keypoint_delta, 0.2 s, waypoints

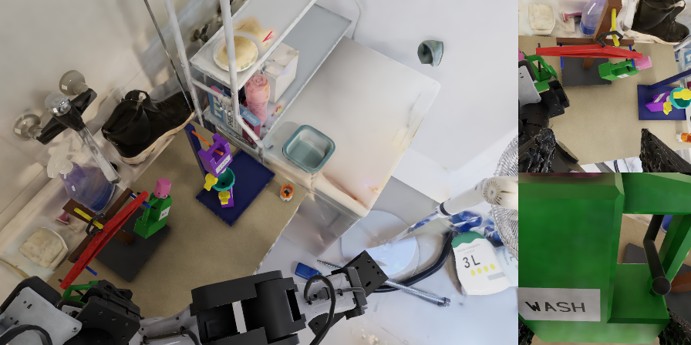R -347 778 18, -62 66 43, 32 -29 90, 77. L -219 475 12, -38 74 55, 62 -24 75, 55. Camera 987, 0 92 39, 100 0 0

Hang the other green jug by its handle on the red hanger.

R501516502516492535489515461 L500500500503499503497501497
